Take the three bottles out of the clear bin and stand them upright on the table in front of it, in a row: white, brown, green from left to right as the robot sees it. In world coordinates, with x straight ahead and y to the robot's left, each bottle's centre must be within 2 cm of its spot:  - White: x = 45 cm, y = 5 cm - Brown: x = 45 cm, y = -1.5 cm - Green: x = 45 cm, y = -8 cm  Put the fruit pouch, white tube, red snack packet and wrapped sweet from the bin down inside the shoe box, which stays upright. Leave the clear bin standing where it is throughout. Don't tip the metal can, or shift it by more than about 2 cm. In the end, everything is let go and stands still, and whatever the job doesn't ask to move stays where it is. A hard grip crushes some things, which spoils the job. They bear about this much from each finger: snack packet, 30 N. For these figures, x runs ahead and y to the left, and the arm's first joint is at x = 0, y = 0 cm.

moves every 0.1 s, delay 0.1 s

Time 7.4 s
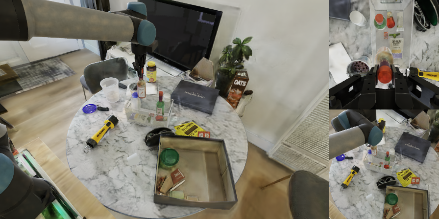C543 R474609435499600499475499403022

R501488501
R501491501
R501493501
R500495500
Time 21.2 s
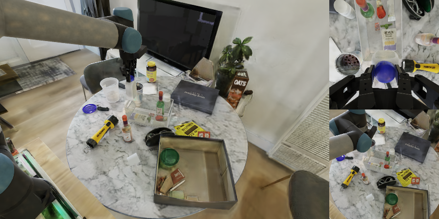C543 R460613424500600500466500406036

R453507399500523500490
R459534413500519500490
R466558428500515500490
R477579451500509500490
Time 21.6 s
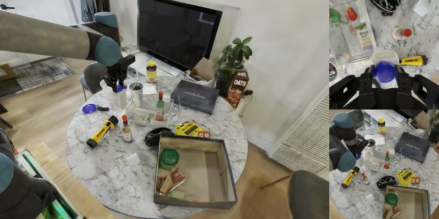C543 R449617401499600500450499413036

R486591470500505499490
R492584483
R496575491
R498558495
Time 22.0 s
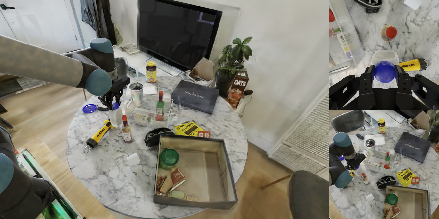C543 R446638394500600500447500415036

R499544497
R500531498
R500522498
R500515499
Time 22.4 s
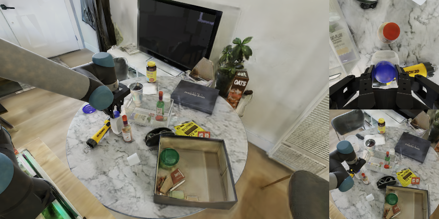C543 R445647394500600500447500415036

R500511499
R500508499
R500505499
R500504499500501500519
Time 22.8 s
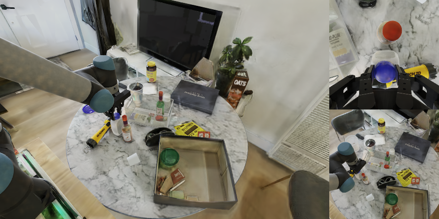C543 R445650394500600500447500415036

R500503499500501500519
R500502499500500500519
R500501499500500500519
R501501499500500501516
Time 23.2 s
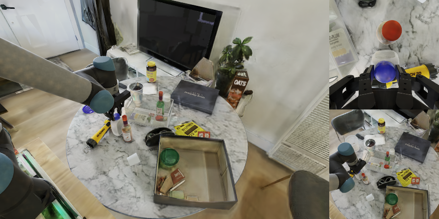C543 R445650394500600500447500415055

hold
hold
hold
hold
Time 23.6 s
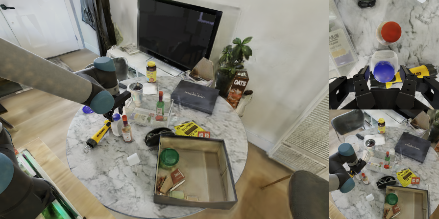C543 R445650394499600500446500416055

hold
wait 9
R499490500500499499500
R499480500
R500458500500496499500
